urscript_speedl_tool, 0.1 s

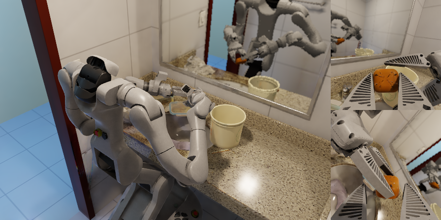R 143 832 1355, -7 44 89, 67 -64 37, 99. L 140 822 1374, 98 19 6, 10 -19 -98, 70. Camera 1087, 0 56 83, 100 0 0

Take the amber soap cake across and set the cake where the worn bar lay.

speedl(in_tool([0.004, 0.000, -0.002, 0.00, 0.00, 0.00]), a=5) # right
rq_move(43) # right
speedl(in_tool([0.000, 0.000, 0.000, 0.00, 0.00, 0.00]), a=5) # left
rq_move(118) # left
